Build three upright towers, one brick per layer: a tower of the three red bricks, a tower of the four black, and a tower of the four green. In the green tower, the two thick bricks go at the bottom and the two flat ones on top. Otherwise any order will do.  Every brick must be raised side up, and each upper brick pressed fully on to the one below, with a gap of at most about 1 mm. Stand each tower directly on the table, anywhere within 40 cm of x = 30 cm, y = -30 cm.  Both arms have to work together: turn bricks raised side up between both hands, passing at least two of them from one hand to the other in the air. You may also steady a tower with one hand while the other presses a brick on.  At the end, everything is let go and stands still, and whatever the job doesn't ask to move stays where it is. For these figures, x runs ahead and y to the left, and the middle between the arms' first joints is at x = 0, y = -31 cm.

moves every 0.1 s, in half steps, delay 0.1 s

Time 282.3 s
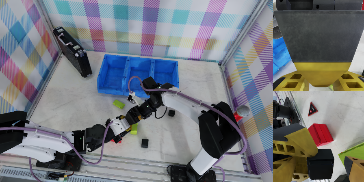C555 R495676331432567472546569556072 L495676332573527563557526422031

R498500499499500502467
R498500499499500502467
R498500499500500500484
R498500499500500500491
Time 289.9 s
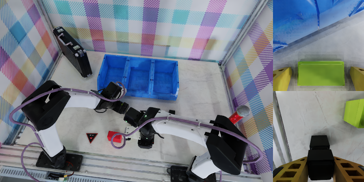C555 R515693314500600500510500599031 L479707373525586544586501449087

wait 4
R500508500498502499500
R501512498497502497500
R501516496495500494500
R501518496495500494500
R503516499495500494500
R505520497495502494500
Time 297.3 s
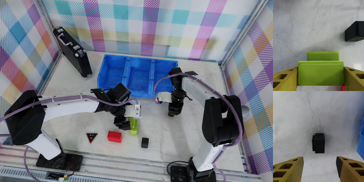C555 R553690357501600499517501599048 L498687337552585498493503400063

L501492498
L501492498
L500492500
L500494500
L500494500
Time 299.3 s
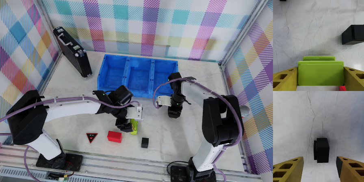C555 R553696355501600500517500599048 L500688335553585497490502400063

R499540504 L511528506500500506500
R499536504 L510524507
R499528504 L510518509
R501524504 L506518513
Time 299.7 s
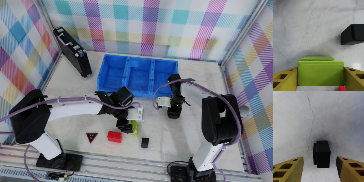C555 R553698356501600500516500599048 L501689335552585496489501401063

R501522503 L505518512500498506500
R499522502 L505518512500498506500
R500522500 L503518511500498506500
R500518500 L505512512
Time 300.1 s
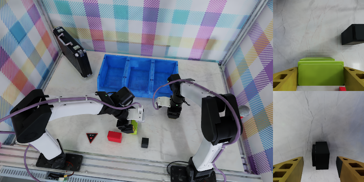C555 R553699356501600500516500599048 L501690335551586495489500401063

R499510502 L505502512
L503496509
L500498506
L499502504
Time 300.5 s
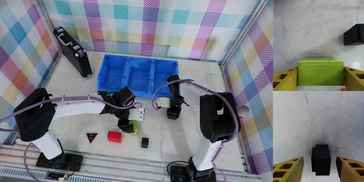C555 R553701356501600499516501599048 L501691336550586496490501401063

hold
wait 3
L498510499497498501500
L496516499497498503500
L497516497
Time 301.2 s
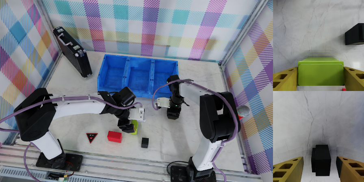C555 R553701356501600498516501599048 L501692336550587496490501400063

L497518497496498505500
L497518497496498505500
L497522497494498505500
L495524496494498505500
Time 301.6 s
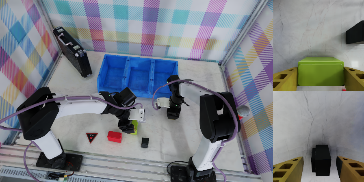C555 R553701356501600498516501599048 L501694336548587495491500400063

L494524494494500506500
L492524493494500506500
L488524490494500506500
L487524489494500506500
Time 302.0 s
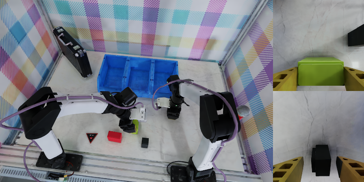C555 R553701356501600498516501599048 L502694337549587496491500400063

L487522488494500506500
L487524488494500506500
L487522488494500506500
L485522489494500506500
L485522489496500507500
L485518489496500507500
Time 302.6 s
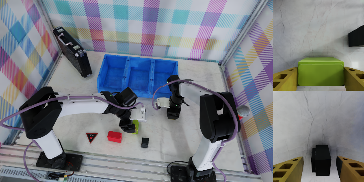C555 R553701356501600498516501599048 L503694337549587495491500400063

L485514489496500507500
L483514488495500509500
L482514490496500507500
L484514491496500507500
L484514491496500507500
L485514489496500507500
L483514488496500507500
L483514488496500507500
L482514490495500509500
L482514490495500509500
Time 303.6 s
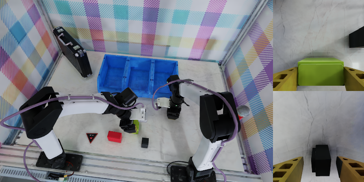C555 R553701356501600498516501599048 L503695337550587496491500400063

L484512491496500507500
R500498500500500500479 L484508491496500507514
R500498500500500500479 L486502491496500505506
R500498500500500500478 L490490493499500502520
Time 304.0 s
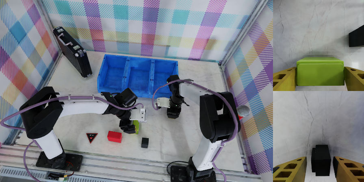C555 R553701356501600498516501599039 L503695337549587495491500400066

R500500500500500500488 L507460504507500492514
R501500498500500500493 L519440512511500485509
R501500498500500500494 L522428516511500485500
R499488502500500500494 L524406516512500483500
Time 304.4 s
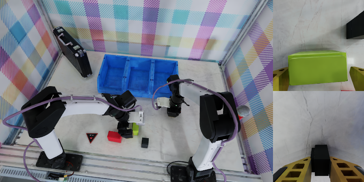C555 R553701356501600499516501599023 L499699334544589491491495401085

R500476506502500501504 L527384519512500481500
R493452502 L533368523513500479500
R485434493504500501500 L531366520513500479500
R468444469 L522392516512500483500
